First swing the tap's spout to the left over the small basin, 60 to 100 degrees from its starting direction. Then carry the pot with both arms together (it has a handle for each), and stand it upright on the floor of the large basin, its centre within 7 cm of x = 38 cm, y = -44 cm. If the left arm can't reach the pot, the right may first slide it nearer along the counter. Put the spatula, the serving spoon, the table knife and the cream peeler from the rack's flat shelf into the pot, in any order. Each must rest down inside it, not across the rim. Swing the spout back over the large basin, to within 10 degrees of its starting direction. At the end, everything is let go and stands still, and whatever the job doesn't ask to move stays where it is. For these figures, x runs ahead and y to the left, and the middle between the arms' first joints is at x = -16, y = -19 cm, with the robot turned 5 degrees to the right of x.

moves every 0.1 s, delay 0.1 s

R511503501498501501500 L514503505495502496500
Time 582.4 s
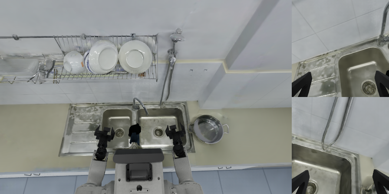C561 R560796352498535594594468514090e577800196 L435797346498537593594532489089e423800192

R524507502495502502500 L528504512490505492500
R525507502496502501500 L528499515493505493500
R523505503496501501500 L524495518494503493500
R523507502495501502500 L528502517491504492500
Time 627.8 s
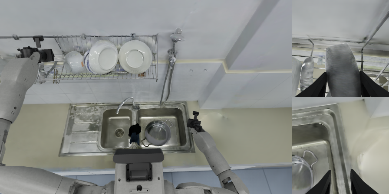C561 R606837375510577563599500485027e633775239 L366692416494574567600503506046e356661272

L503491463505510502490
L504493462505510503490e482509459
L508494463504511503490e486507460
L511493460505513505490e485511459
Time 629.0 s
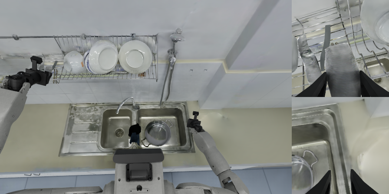C561 R606837375510577563599500485027e633775239 L369692386507567574597513479045e343675242

L540516437510519497490e498503429
L543521432511520495490e503495422
L538519438510517496490e504492428
L539524433510518494490e507489423
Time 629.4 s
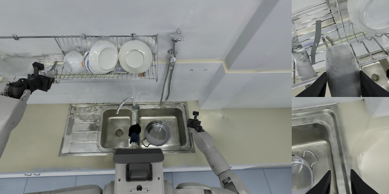C561 R606837375510577563599500485027e633775239 L373695380513564575596512473045e342676235

L534520440509516495490e507490431
L534524437509516494490e509490428
L535531437510515493490e510492430
L536536437510515492490e511494433
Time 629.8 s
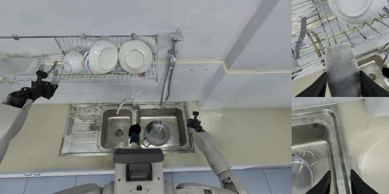C561 R606837375510577563599500485027e633775239 L379700371522560577593511464045e344673223

L536538440509514492490e511495438
L536542446508512492490e509499448
L535542455507509493490e507501460
L532538466505506495490e505503474
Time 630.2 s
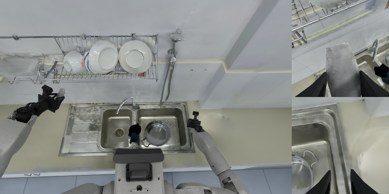C561 R606837375510577563599500485028e633775239 L389714357535552578589508455045e346672212

L526530482503504497490
L520521496505502498490
L516527497503501498490
L520534495500502498490
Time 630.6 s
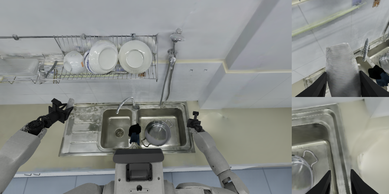C561 R606837375510577563599500485028e633775239 L395725352538548579588507453045e346674208

L523532495501503497490
L520533496501502497490
L520535495500502497490
L521533495501503498490
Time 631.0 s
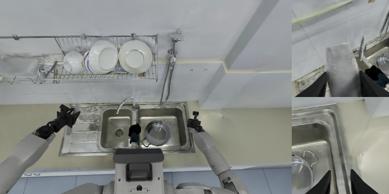C561 R606837375510577563599500485028e633775239 L402737350541546579587505451045e344678211

L521532495501503498490
L522533496501502497490
L524532497501502497490
L525532496501503497490
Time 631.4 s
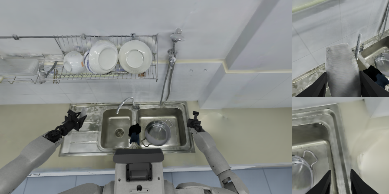C561 R606837375510577563599500485028e633775239 L408750349544543579586504450045e342684216

L526531496501503497490
L526531496501502497490
L527529497501502496490
L528529497500503497490
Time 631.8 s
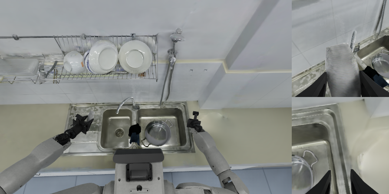C561 R606837375510577563599500485028e633775239 L417762349546541579585503448045e339693223

L528529498501504499490
L528528498501504499490
L528529499500505501490
L529528500500506503490
